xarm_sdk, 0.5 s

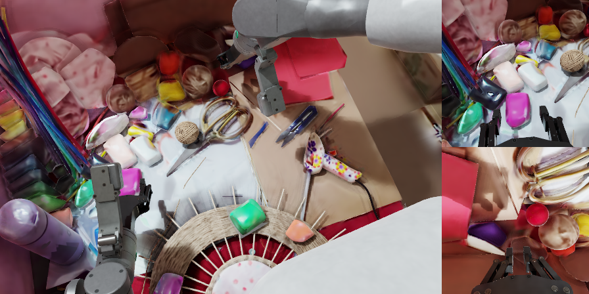R 585 -123 74, 37 6 -93, -11 99 2, 15. L 404 165 67, 79 -19 -58, -23 -97 0, 57. Camera 116 85 832, 36 -14 -92, -36 -93 0
right.set_servo_cartesian([585.3, -122.5, 74.5, 178.9, 21.8, -173.9])
right.set_gripper_position(180)
left.set_servo_cartesian([404.3, 164.9, 67.2, -179.8, -54.7, -13.5])
left.set_gripper_position(669)

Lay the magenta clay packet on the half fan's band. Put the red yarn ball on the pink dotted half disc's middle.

right.set_servo_cartesian([563.9, -92.1, 73.5, 180.3, 13.0, -160.8])
right.set_gripper_position(182)
left.set_servo_cartesian([404.3, 164.9, 67.4, -179.8, -54.7, -13.5])
left.set_gripper_position(676)
